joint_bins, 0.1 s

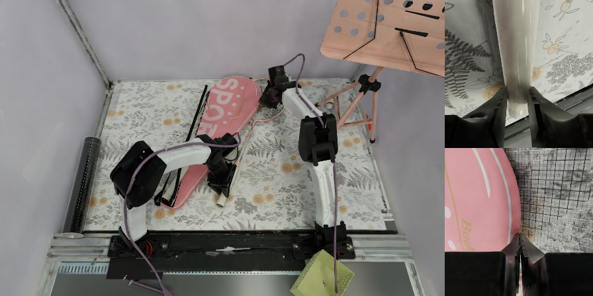R joints 12 145 124 -33 -1 39, 589 -140 36, 59 17 -79, -30 -86 -41, 0. L joints -46 110 71 -44 17 -27, 189 20 22, -12 -28 -95, -33 -89 31, 24. Camera -175 -1 955, 51 3 -86, 1 -100 -3

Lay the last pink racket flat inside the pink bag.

128 128 128 128 128 128 0 124 127 127 128 128 127 0
